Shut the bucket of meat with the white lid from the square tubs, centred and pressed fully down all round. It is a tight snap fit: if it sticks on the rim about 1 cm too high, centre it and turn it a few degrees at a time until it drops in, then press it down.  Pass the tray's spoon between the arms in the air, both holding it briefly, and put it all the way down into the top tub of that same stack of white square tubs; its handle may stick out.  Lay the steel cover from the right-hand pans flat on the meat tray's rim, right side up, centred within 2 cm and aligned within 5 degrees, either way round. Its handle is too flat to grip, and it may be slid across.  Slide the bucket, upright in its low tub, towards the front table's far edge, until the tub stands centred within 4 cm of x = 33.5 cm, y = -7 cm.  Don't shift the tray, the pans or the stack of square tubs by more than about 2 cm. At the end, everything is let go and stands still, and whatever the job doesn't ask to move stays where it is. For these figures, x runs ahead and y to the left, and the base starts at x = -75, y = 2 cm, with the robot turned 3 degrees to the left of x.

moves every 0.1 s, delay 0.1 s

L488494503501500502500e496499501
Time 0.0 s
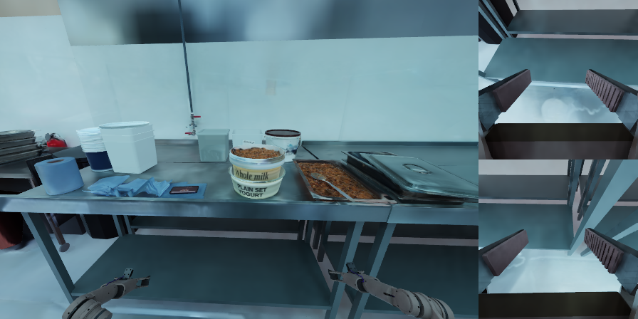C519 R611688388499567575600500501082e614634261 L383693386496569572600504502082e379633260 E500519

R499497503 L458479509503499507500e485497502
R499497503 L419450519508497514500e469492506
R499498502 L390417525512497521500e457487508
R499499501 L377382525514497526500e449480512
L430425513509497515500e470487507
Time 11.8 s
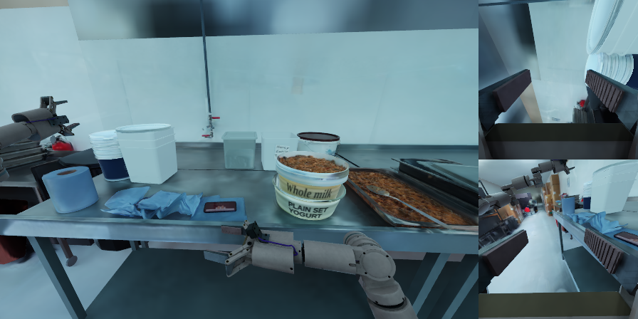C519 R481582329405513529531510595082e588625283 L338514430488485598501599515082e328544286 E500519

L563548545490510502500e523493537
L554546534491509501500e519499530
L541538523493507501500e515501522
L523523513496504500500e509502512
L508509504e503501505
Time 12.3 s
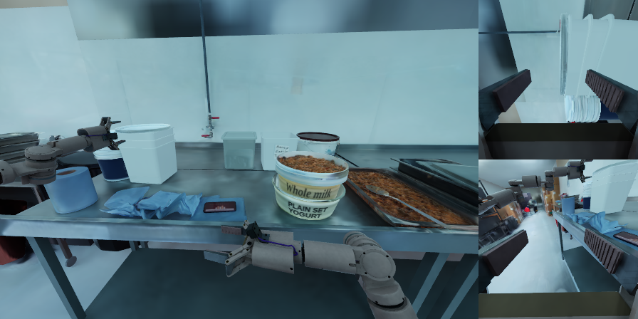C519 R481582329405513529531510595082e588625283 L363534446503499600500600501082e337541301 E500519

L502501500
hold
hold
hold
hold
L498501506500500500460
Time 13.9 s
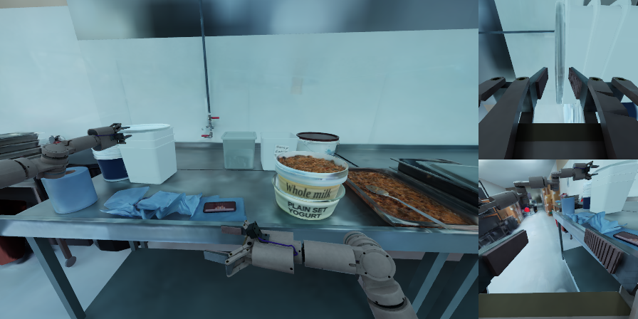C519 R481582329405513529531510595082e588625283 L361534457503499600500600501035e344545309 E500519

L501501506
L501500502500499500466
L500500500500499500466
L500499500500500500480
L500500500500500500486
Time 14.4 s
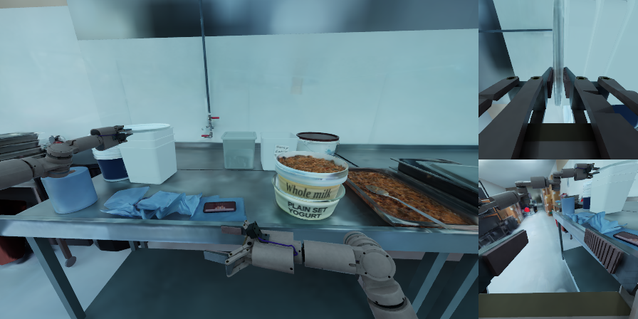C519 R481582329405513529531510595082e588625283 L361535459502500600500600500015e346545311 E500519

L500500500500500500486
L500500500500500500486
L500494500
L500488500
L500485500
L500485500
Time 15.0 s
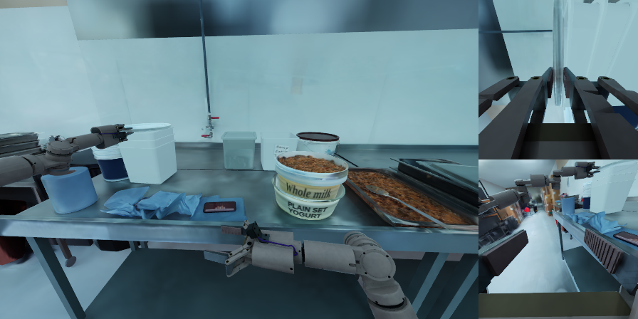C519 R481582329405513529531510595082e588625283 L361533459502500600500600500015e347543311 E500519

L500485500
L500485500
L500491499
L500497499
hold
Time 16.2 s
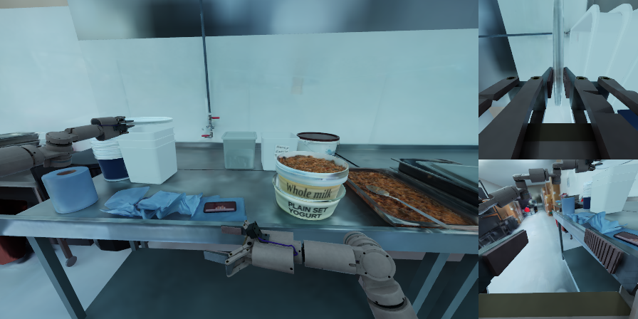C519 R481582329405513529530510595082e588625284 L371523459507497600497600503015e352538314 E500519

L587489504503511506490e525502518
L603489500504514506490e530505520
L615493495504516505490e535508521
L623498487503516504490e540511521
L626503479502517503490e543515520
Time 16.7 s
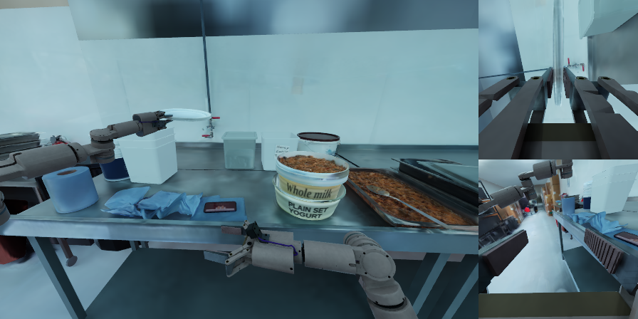C519 R481582329405513529531510595082e588625283 L421518458530492595488599512015e366541322 E500519

L628509471501518501490e546518518
L625515463500518500490e548522514
L618519457499518500490e549525511
L610523452497517498490e549527506
L602525448495516498490e548528502
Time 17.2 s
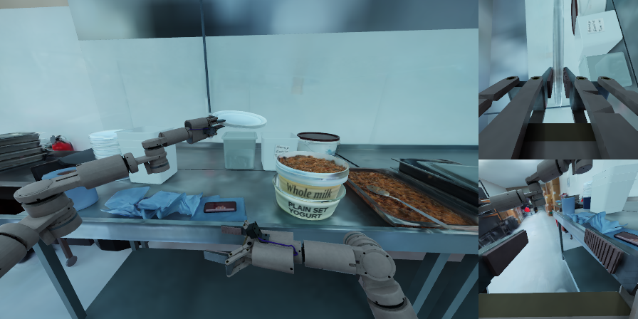C519 R481582329405513529531510595082e588625283 L493525436562492578491598517015e393553330 E500519

L593527446494516498490e547528498
L582527446493515496490e543528494
L570526448493513497490e538526491
L560524451493512498490e534523490
L550521457494510498490e529520489
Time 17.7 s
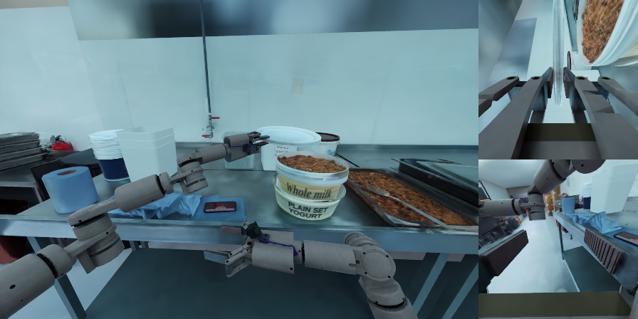C519 R481582329405513529531510595082e588625283 L535539408580498560498600507015e415566327 E500519

L538516464495508498490e523516490
L527512473496506499490e516512492
L515507485497504499490e509507495
L505502494e503503498
hold
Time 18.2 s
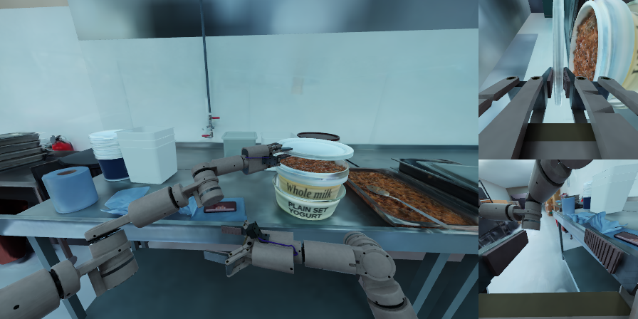C519 R481582329405513529531510595082e588625283 L547545396585500552500600501015e423573324 E500519

hold
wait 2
L501505501
L502509502499500501490
L502509502
L502506500
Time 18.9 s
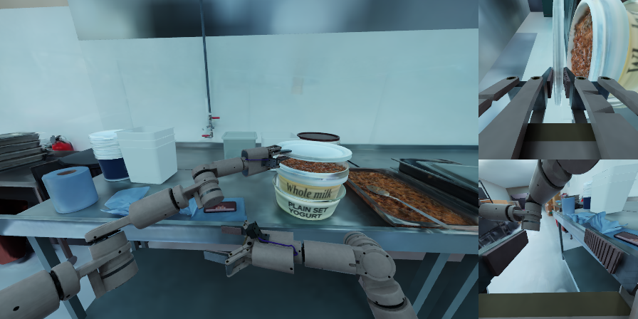C519 R481582329405513529531510595082e588625283 L547548397585501552499600499015e424573323 E500519

L501507501500500501490
L501507501
L501505501499500501490
L501505501
L500506501
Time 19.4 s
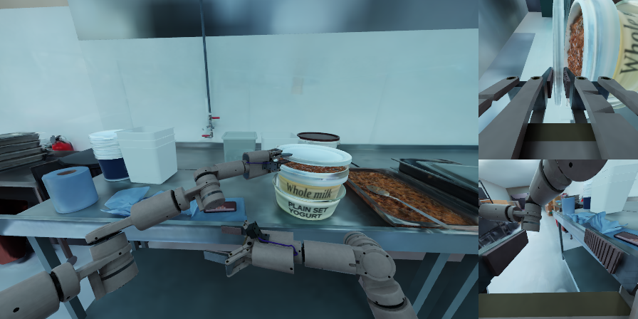C519 R481582329405513529531510595082e588625283 L548551397585503552498600498015e424574323 E500519

L501505501500500501490
L501504501
L500503500
L500503500
L500503500
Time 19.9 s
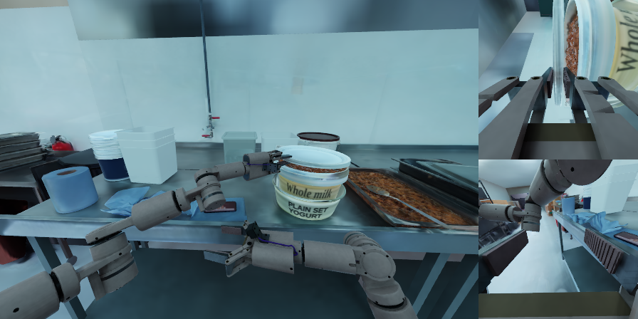C519 R481582329405513529531510595082e588625283 L548553398585504552497600499015e424574323 E500519

L501503500
L501503500
L500503500
L500503500
L500503500
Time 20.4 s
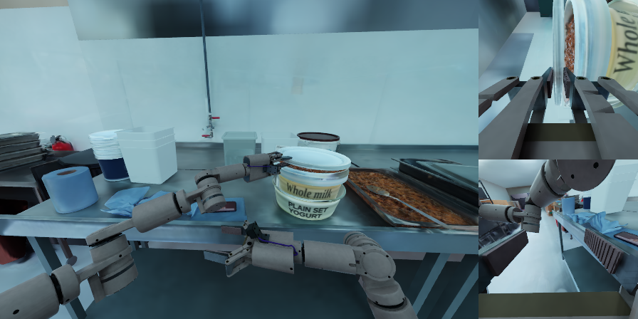C519 R481582329405513529531510595082e588625283 L548554398585504552496600499015e424575323 E500519

L500502499
L500502500
L500503500
L500503499
L500502500
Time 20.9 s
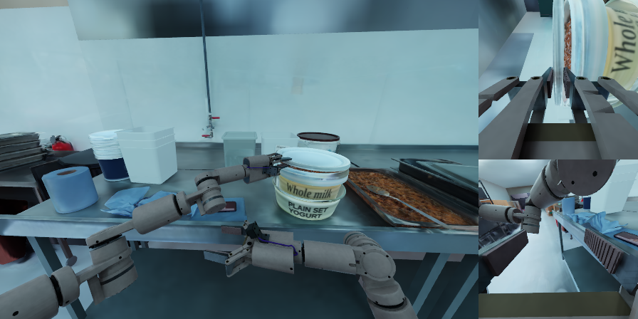C519 R481582329405513529531510595082e588625283 L548555398585503552497600499015e424576322 E500519

hold
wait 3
L500500500499500501514
L500500500500500500512
L500500500500500500510
L500502500
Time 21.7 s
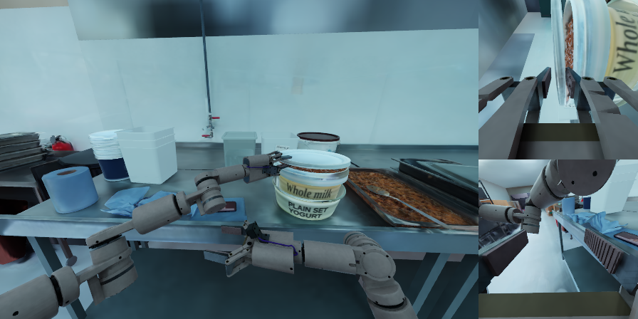C519 R481582329405513529531510595082e588625283 L548554398585503552497600499024e424576323 E500519

hold
hold
L495501497
L490501493
L492502496
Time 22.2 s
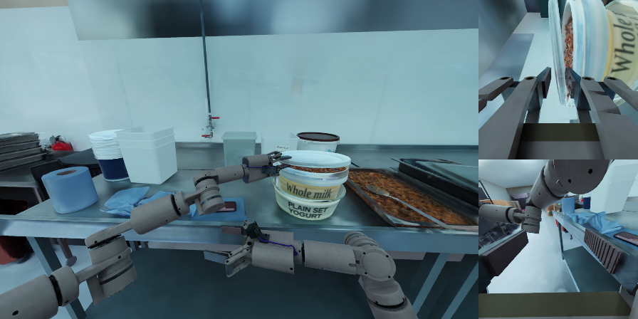C519 R481582329405513529531510595082e588625283 L547554396586503552497600499024e422577323 E500519

L493502496
L491501495
L491501496
L492497495500500500525
L491493495500500500525
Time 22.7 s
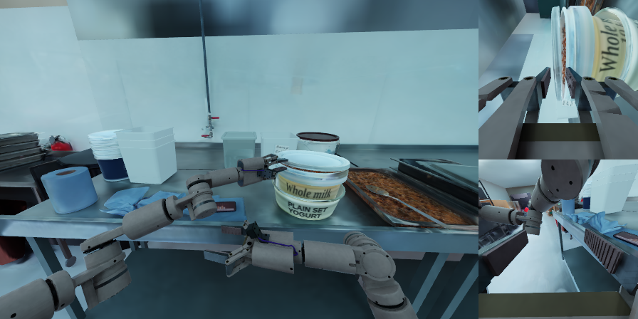C519 R481582329405513529531510595082e588625283 L543556393586504552496600498035e418580323 E500519

L494494497500500500515
L494494497
L493491495
L495493497
L495492497
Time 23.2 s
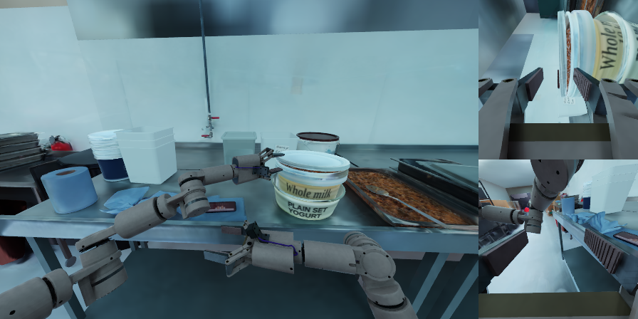C519 R481582329405513529531510595082e588625283 L539553391585504552496600498050e415580324 E500519

L493490496
L495493497
L498497499
hold
hold
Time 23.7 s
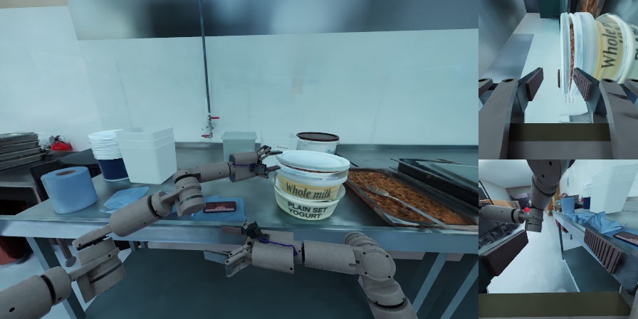C519 R481582329405513529531510595082e588625283 L537550390585505552496600498050e412578326 E500519

hold
L497492499499500498500e498498501
L488474495495501494500e490492505
L476452487491502490500e480482510
L466433476488504488500e472473512
L460424462487506487500e466467511
L456423446488508487500e460463508
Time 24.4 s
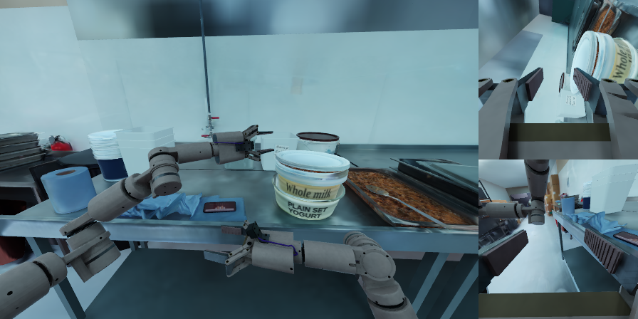C519 R481582329405513529531510595082e588625283 L523523379589498546514596477050e401569329 E500519

L453432434489509490500e458463504
L454446428491509494500e459464500
L458462427494508497500e462468496
L464478435495506499500e467474494
L472489451497505500500e474481494
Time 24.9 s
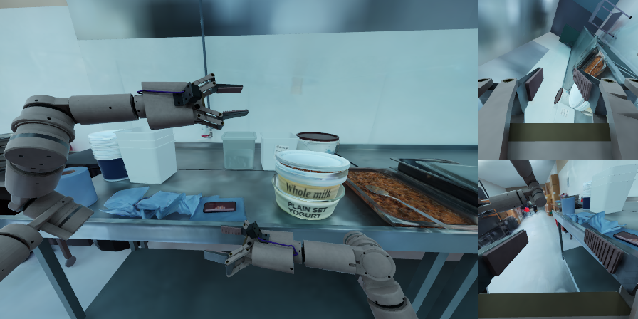C519 R481582329405513529531510595082e588625284 L500499341595496532519589457050e382553330 E500519

L483496472e485490496
L494499491e495495498
hold
hold
hold
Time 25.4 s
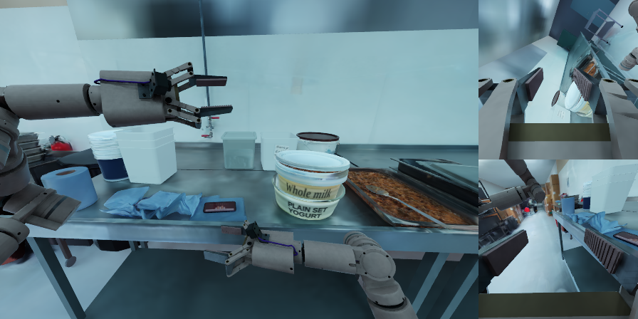C519 R481582329405513529531510595082e587624285 L496498334595496530517589457050e377549329 E500519

hold
R501498504501501499500e499499503
R505495518503503497500e495494512
R511489535505507495500e491487523
R518480549506510493500e486478533
R525468559507513492500e481469540
R533457562506516493500e478461542
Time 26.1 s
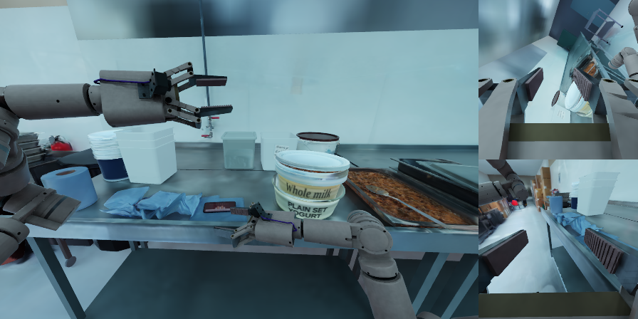C519 R489574350413521545545497589082e582614297 L496498334595496530517589457050e376549329 E500519

R541447559504517495500e477453541
R546440551501517497500e478446539
R547438539498517500500e479442533
R546439525497515503500e481442526
R542445512495511505500e484444519
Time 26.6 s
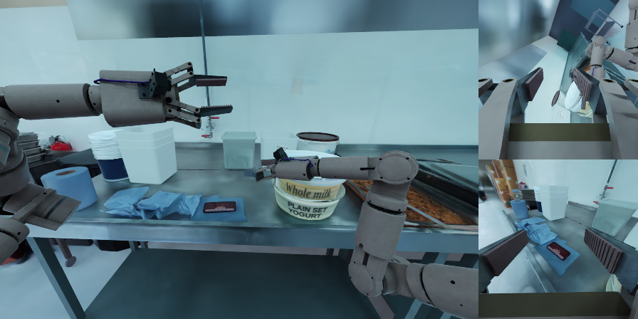C519 R514545375433526569571495571082e571588315 L496498334595496530517589457050e376549329 E500519

R535452503494509506500e486448513
R526461496495506506500e489456507
R518473493496503505500e493467504
R510485495497502503500e496481502
R503494499e499493500
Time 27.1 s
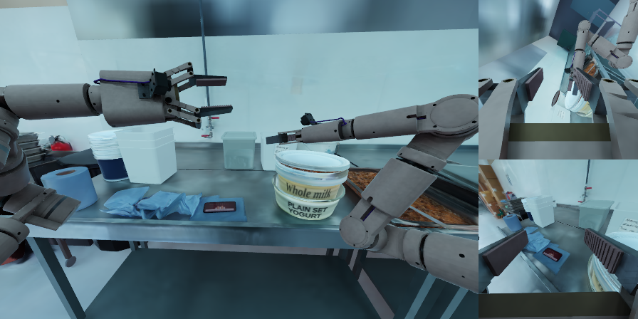C519 R527528374438527574578508562082e566568321 L496498334595496530517589457050e376549329 E500519

hold
hold
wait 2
R508503512499503500500e502503501
R529511542497513500500e509510504
R556523572496523499500e516517506
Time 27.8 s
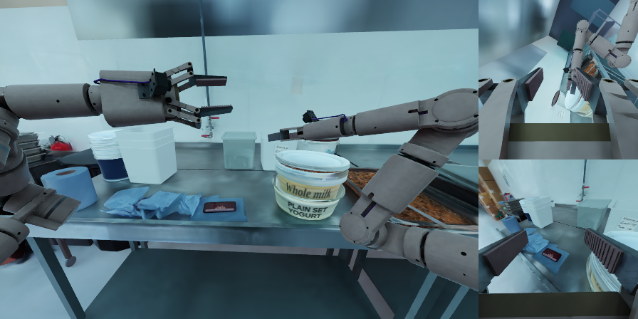C519 R531528379442528576581510558082e567567321 L496498334595496530517589457050e376549329 E500519

R580536585496529496500e520522506
R591543578495530492500e521522505
R583540557496525490500e519517504
R554526532498515493500e512512502
R520511511499505497500e505504501
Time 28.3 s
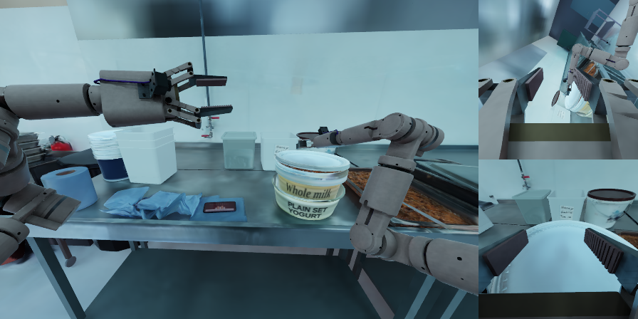C519 R574548418490538592599501511082e576577324 L496498334595496530517589457050e376549329 E500519

R503502501
hold
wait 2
R500506501
R500512501
R500511500
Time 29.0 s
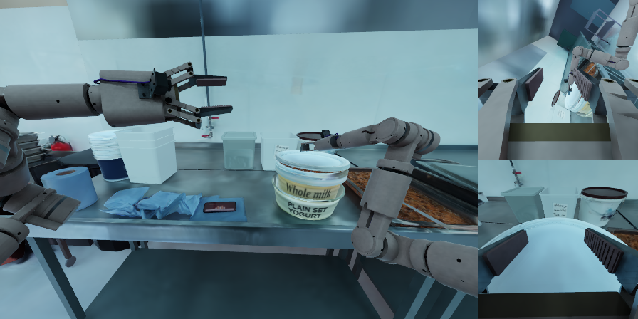C519 R575550418491538592600500510082e577580323 L496498334595496530517589457050e376549329 E500519

R499511500
R499513501
R500510501
R500508500
R499510500
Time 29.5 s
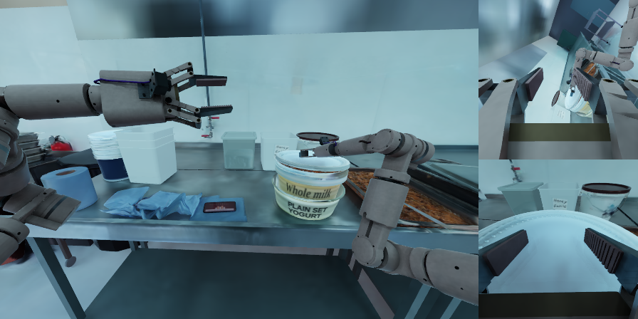C519 R575555419491538592600500510082e578585321 L496498334595496530517589457050e376549329 E500519

R500510500
R500509500
R500510500
R500511500
R500512499
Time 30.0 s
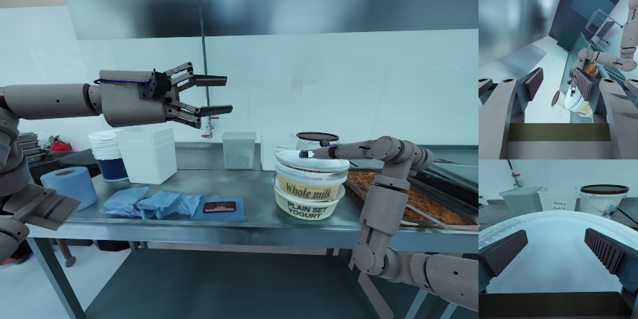C519 R575556419491534594600503509084e578588320 L496498334595496530517589457050e376549329 E500519

R500513499
R500513499
R500513500
R500512500
R500512500
R500506500
R500500500
R499497500
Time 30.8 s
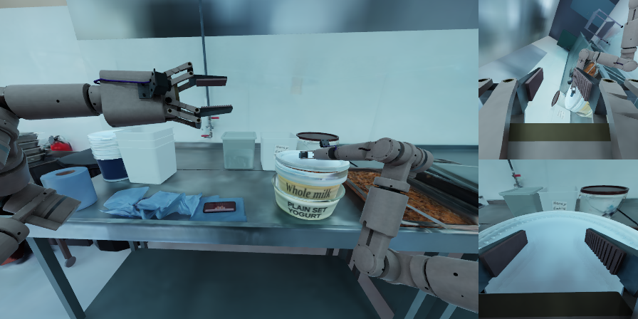C519 R575556419491534593600502509084e578588320 L496498334595496530517589457050e376549329 E500519

R499493500
R500490499
R500491499
R500489500
R500486501
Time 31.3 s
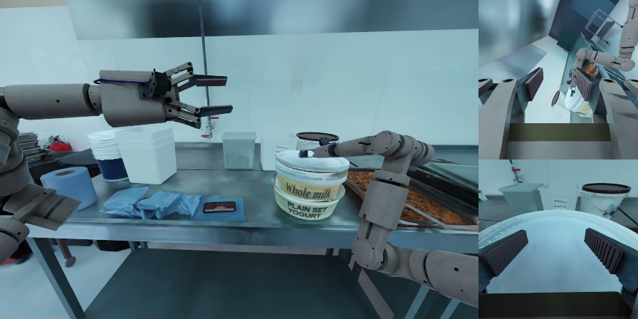C519 R575554418491538592599500510083e577584322 L496498334595496530517589457050e376549329 E500519

R500488500
R500495500
hold
hold
hold
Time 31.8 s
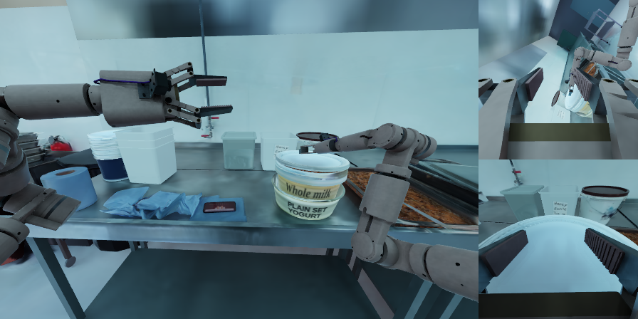C519 R575551419490538592599500510083e578580323 L496498334595496530517589457050e376549329 E500519

R506501499497500500500
R512502497495499499500
R511500498496498499500
R511500498496498500500
R513501498495498500500
R511501499496499500500
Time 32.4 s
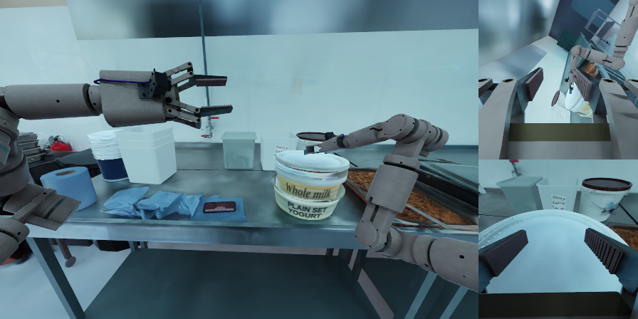C519 R581553417488546588599500514083e581575326 L496498334595496530517589457050e376549329 E500519

R511500498496499499500
R512501497495498499500
R511500498496499500500
R511500498496499499500
R513501498495498499500
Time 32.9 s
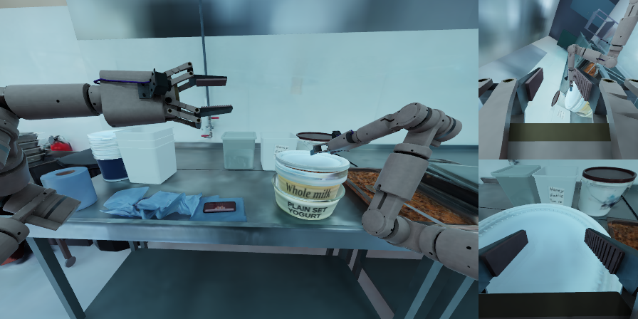C519 R586553416486554583599500516083e586569329 L496498334595496530517589457050e376549329 E500519

R511501499496498500500
R510501498496498499500
R512502497495498499500
R510501498496499500500
R506504499
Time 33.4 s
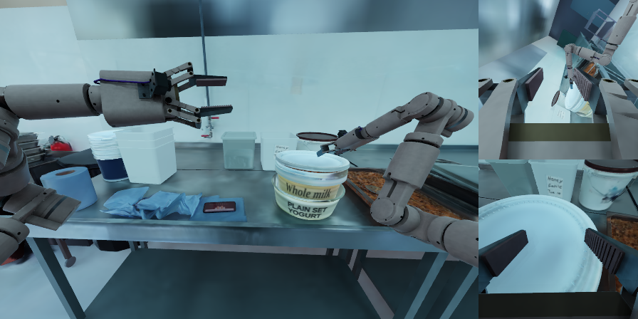C519 R592554415484561578598500520083e591564331 L496498334595496530517589457050e376549329 E500519

R504507500
R503509500
R501509500
R500509500
R500509500
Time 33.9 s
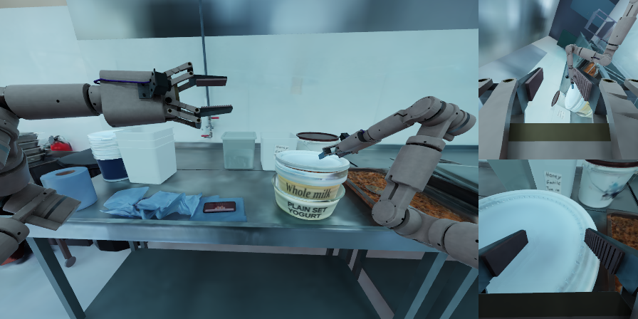C519 R594557415484560578598501519083e592566331 L496498334595496530517589457050e376549329 E500519

R499506500
R500505500
R500507499
R500508500
R500507498499501499500
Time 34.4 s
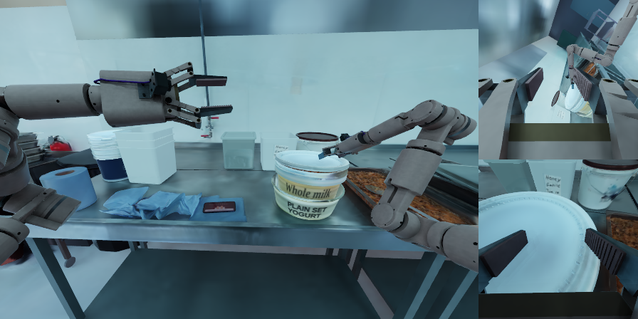C519 R593557415484559579598501519084e592568331 L496498334595496530517589457050e376549329 E500519

R499507496498503499500
R499507496
R499507496500502500500
R499507495
R498507495499502499500
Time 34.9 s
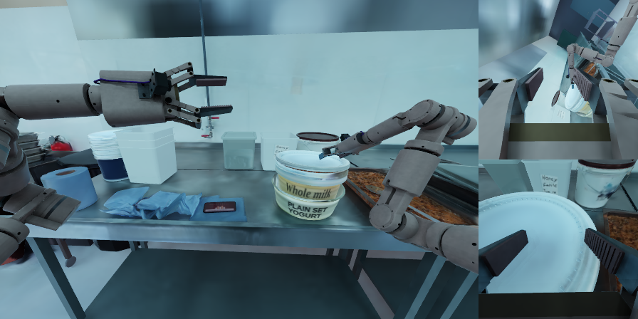C519 R594557414488559580599501514083e591568330 L495498334595496530517589457050e376549329 E500519

R498507495
R497507495499501499500
R497507495
R497507494499501500500
R497508494
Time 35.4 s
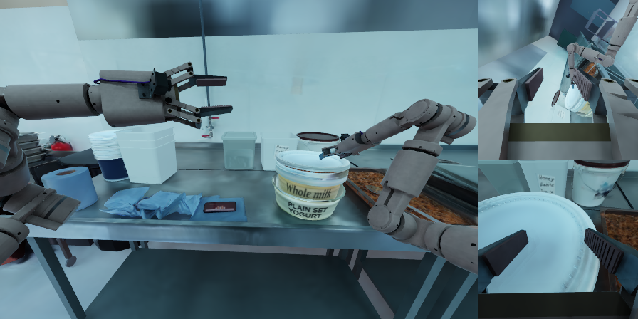C519 R594557413492559580600500510082e590569330 L496498334595496530517589457050e376549329 E500519

R496509494499501499500
R496508493
R496507493500501500500
R496508492
R497507494499501499500
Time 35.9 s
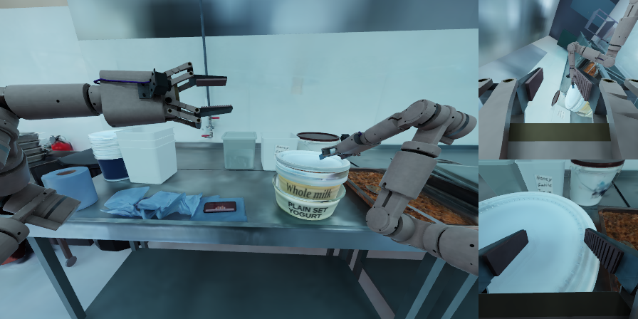C519 R594556413494559580600501507082e588569330 L496498334595496530517589457050e377549329 E500519

R500500500500500500500 B500500500
R500500500500500500500
R497515500496499499500
R501502504
R499502501
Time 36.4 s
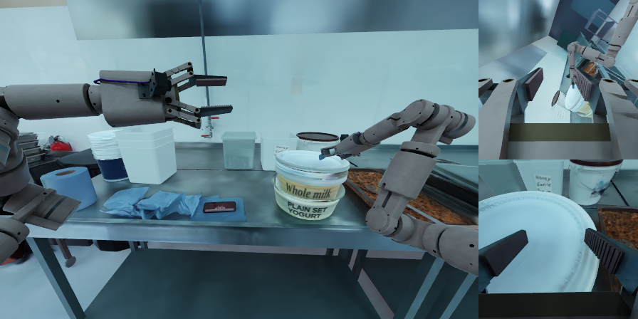C519 R594557411495559580600501506083e588569330 L496498334595496530517589457050e376549329 E500519

R500501500
R500500499
R500500499
R502501504
R502501504
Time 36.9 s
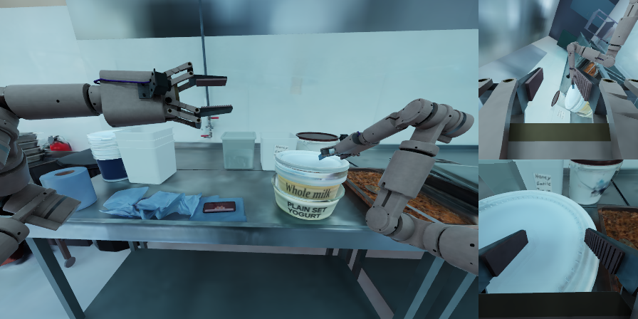C519 R593557412495560580600501506083e588569330 L496498334595496530517589457050e376549329 E500519

hold
hold
hold
R499495500
R499489500
R500490500
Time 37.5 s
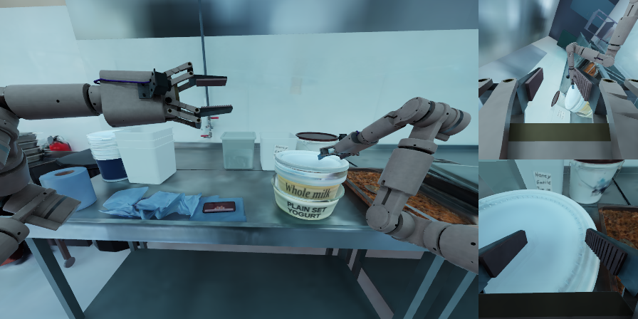C519 R593557412495561579600500506084e588567330 L495498334595496530517589457050e376549329 E500519

R494493501499498500500
R488496501
R490496501500498500500
R490498501
R488500501499498500500
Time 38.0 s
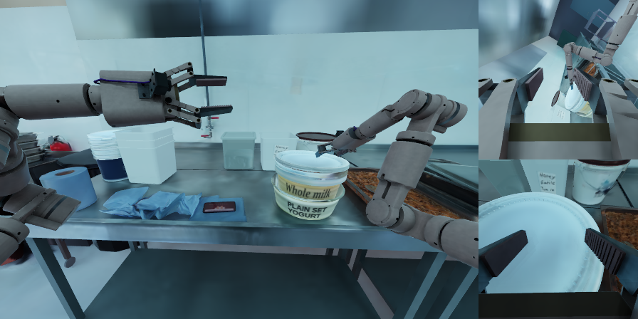C519 R589555413493562578600500509083e587563330 L496498334595496530517589457050e376549329 E500519

R488500501
R489500502499498500500
R487500502499497500500
R489500501
R489500501500498500500
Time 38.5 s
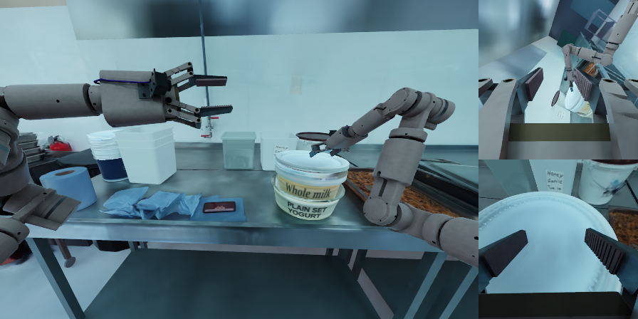C519 R584555413490564576599500513083e585562329 L496498334595496530517589457050e376549329 E500519

R486500501499497500500
R489500501
R489500501500498500500
R486500501500497499500
R489500501
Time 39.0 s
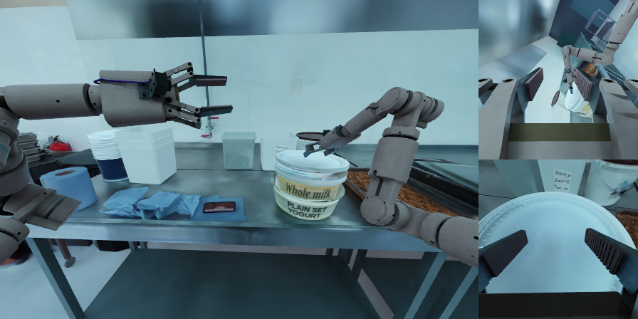C519 R576555414487564575598500518083e582561329 L496498334595496530517589457050e376549329 E500519

R489499501499498500500
R487499501
R489499501499498500500
R488500501
R487500501500498500500
